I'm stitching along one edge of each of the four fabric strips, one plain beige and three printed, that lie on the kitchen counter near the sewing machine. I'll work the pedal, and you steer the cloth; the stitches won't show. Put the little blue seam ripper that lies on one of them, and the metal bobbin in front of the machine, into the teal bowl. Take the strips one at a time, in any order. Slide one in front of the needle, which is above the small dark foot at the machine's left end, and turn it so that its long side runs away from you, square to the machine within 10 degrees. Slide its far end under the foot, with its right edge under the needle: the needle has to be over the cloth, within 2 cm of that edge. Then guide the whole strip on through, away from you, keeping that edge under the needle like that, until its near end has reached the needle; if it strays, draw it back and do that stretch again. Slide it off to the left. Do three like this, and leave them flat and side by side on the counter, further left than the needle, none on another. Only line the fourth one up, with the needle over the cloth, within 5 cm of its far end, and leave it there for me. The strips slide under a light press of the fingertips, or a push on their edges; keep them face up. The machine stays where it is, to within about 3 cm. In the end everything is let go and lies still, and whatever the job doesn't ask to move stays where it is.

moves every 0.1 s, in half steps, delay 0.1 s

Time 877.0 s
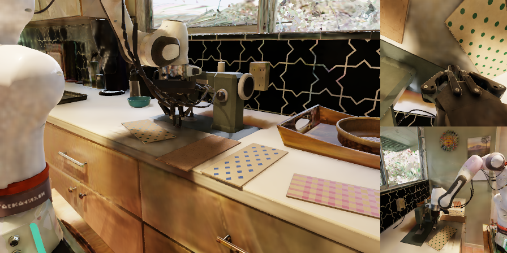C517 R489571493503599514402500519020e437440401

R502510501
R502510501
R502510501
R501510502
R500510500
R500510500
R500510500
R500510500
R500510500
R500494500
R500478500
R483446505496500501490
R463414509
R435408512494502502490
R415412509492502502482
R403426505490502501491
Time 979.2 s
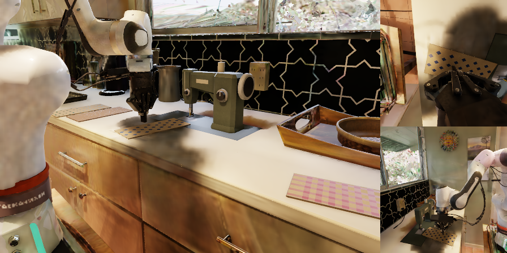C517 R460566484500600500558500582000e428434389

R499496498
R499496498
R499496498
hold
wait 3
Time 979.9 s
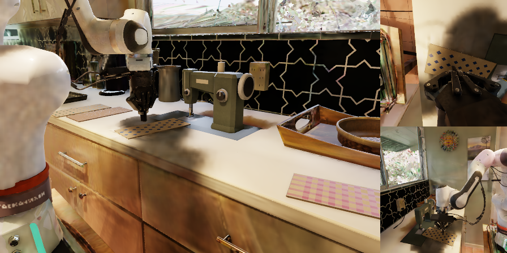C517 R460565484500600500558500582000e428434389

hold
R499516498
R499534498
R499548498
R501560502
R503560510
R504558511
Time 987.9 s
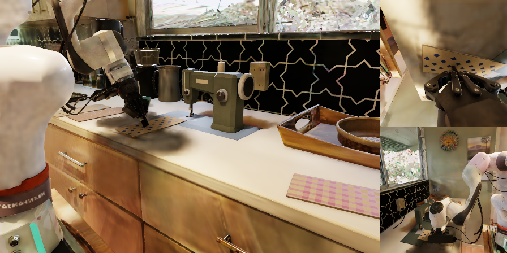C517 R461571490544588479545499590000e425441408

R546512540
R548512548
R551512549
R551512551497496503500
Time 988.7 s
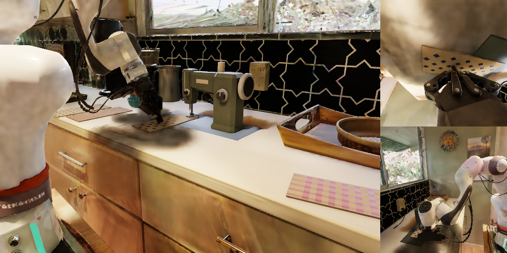C517 R474571502545587479545498589000e428447416

R543514552495496506500
R541514552496498507500
R539514553496498507500
R540514555498498507500
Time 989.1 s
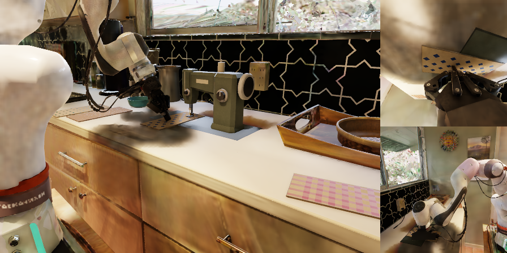C517 R480571509546586479545498589000e430451422

R540514555498498507500
R540516555498498507500
R540516555497498509500
R540518557497498509500
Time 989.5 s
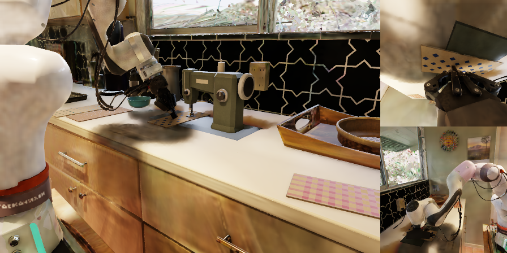C517 R486571516546586479545498589000e432456427

R540518557499498509500
R541518559498498507500
R541518559500498506500
R539518559500498506500
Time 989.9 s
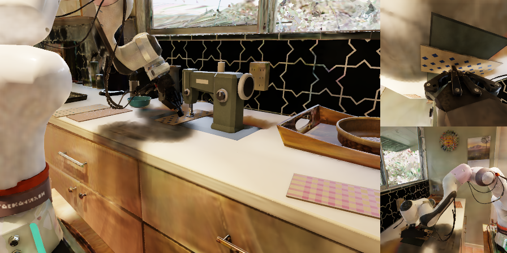C517 R492571523546586478545498589000e434462431

R539518559502496508500
R539518559502496508500
R541518559502496508500
R541518559502496506500
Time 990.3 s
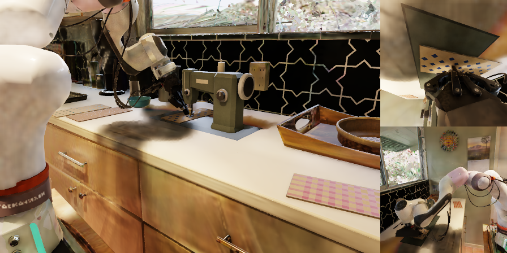C517 R498571530547586480545497589000e436468436

R542518560504496505500
R539518559504496505500
R529518548502496506500
R525518540502496506500
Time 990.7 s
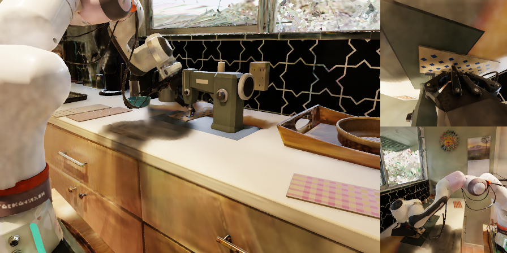C517 R504571537548586481544495589000e438475440

R521516535500496508500
R519516534500496508500
R518516530500496508500
R515516527502496508500
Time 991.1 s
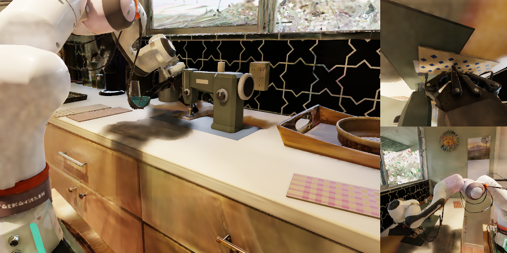C517 R507571541548586482544494589000e440480442

R511516524502496508500
R511514524502496508500
R511514524500494508500
R510514520500494508500
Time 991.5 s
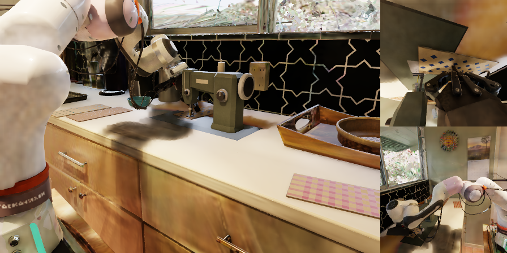C517 R509571544548586482544493589000e441484443

R507514517500496506500
R504514511500496508500
R500514508500496508500
R500514508500496508500
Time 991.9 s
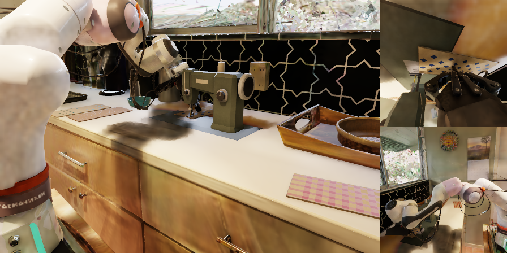C517 R510571545549586482544493589000e441487444

R500514506500496508500
R500514506500496508500
R500514506500496506500
R499514504500496506500
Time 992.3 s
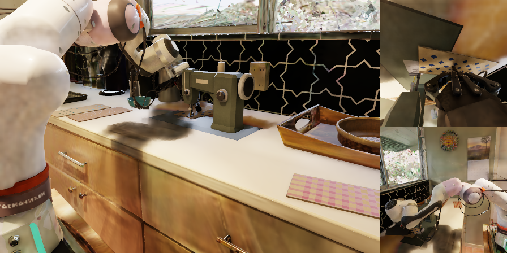C517 R510571546548586483544494590000e442487444

R499514504500496506500
R499514504502496506500
R499514504
R497524505
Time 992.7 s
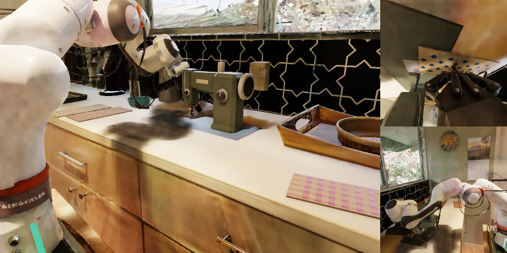C517 R510571546548586483544494590000e442488445

R499534504
R492536509
R486538515
R471538521
R456540528503496503500
R439540525
R426542519502498506500
R417544502502500506500
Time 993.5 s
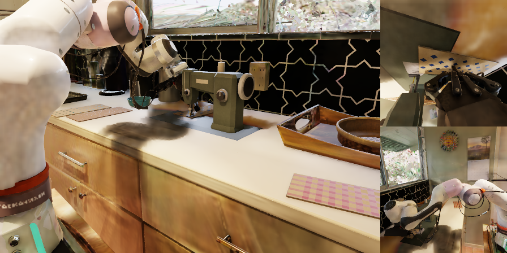C517 R507571548549586484542493590000e441488445

R416546486500502506500
R416546465498502507500
R411546448499502509500
R409546434499502509500
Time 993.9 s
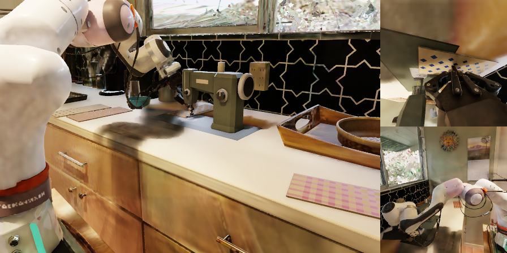C517 R501571549550585484542492591000e437486445

R407548422499502509500
R405550410499502517500
R405550402501502523500
R403552396502502529500e491396438
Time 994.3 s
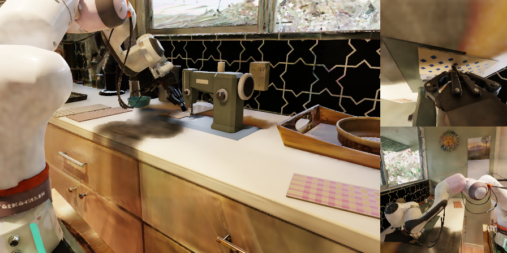C517 R494571546549586486542491591000e434478442

R410554398502502529500e494400439
R413554399502502527500e494408445
R407554395499504532500
R407558395502504533500
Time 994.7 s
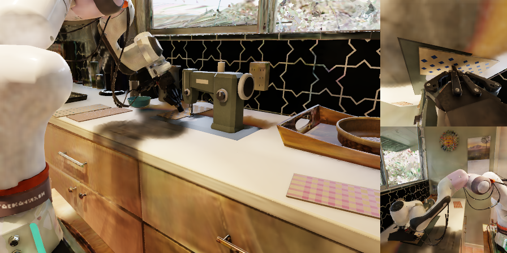C517 R489571541545589489541491591000e434470438

R404558391503504537500
R403558388504502539500
R415562401499502532500
R408560397500500534500e504442444
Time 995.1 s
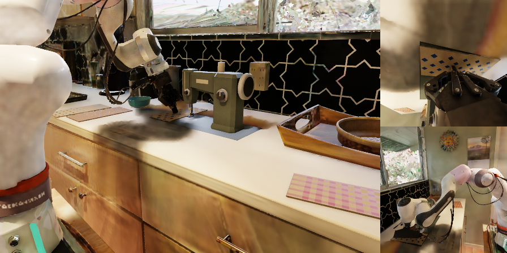C517 R484571535537592491542491590000e434462432

R409560400500500534500e504442444
R399558389501500537500
R398558387500498535500
R413558401498498528500
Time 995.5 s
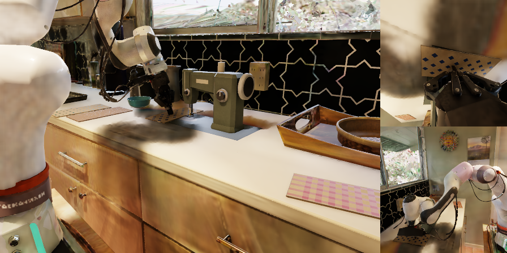C517 R479571530528596495544492590000e435457428

R413556399496498528500e498458453
R397560389500496535500e499450442
R403556394497496532500e496456447
R403556396499496532500e497456449
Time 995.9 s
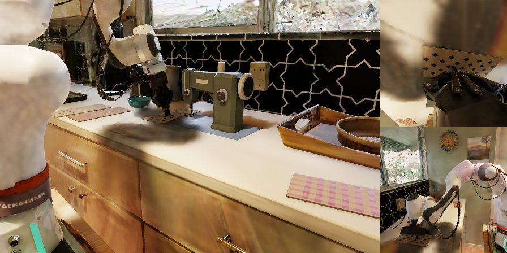C517 R476571527524597497544492590000e435454425

R413554401495496525500
R404556398498496528500e494462454
R406556399497496526500e494462454
R398554393499496530500e494460447
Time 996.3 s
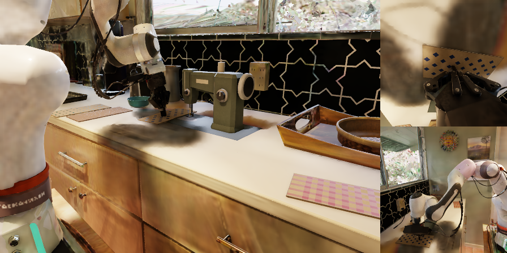C517 R473571525519598498544493590000e435452422

R399556395499496530500e495460449
R413554401496496522500
R399562397497496526500e493466456
R402560398497496526500e493466456
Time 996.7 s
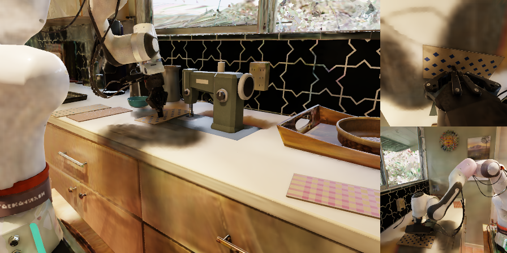C517 R470572523514599499544494590000e435450420

R401562396497496526500e493466456
R415556401496496520500
R414556405496496520500
R408556413496498520500
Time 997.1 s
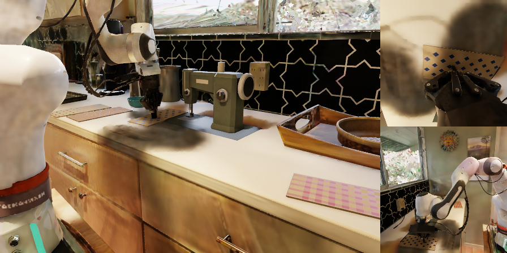C517 R463572519507600502544495590000e434447416

R399554416496498520500
R390548423495498516500
R386546428491496513500
R385546439493498511500
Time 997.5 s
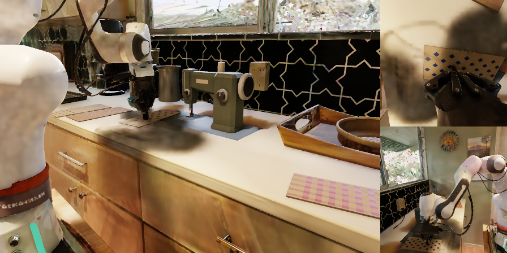C517 R455572515502600504544496590000e433445412

R379546445492500509500e474490491
R361542449492500509500
R361550442492500509500e470490492
R365550443492500509500e470490492
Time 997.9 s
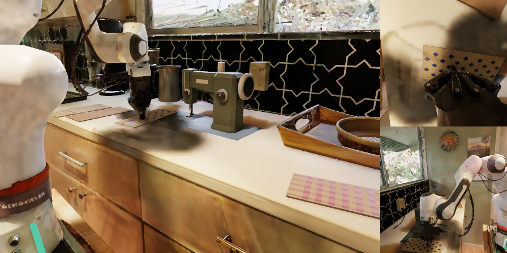C517 R452572516501600504543496590000e432445412

R377552440492502509500
R392552447492502507500
R406550454492504507500e480500504
R400548455493506504500
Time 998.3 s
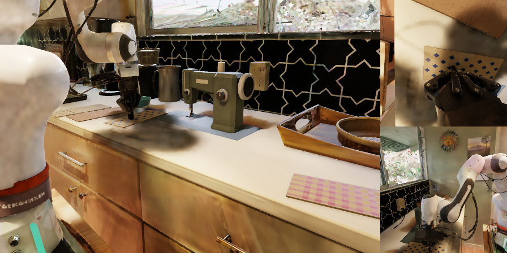C517 R440572515500600504542496591000e430444412

R405546456493504504500e480500502
R403544457493504504500
R396552455491504505500e477502507
R390550456491504505500
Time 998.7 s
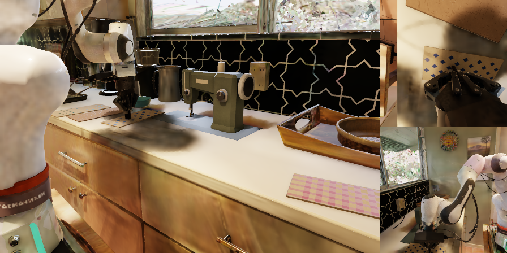C517 R436572516499600504543496590000e429444412

R411548456493502504500
R436544457492502502500
R449546457492504502500e489502505
R445546458492504502500
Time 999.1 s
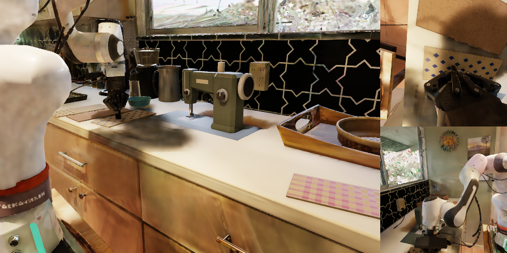C517 R428572517499600504543497590000e427444412

R446542460492502502500
R452540460492502502500
R462540459492502502500
R469538459492502502500
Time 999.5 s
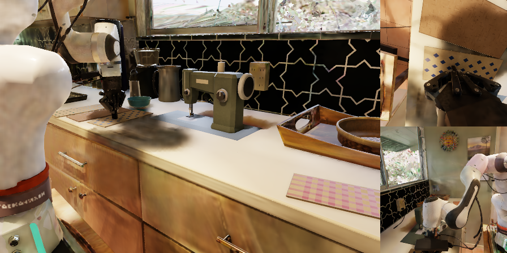C517 R424572517499600504544497590000e426444412

R471536459492502502500
R473534458492502502500
R500500500500500500500
hold
hold
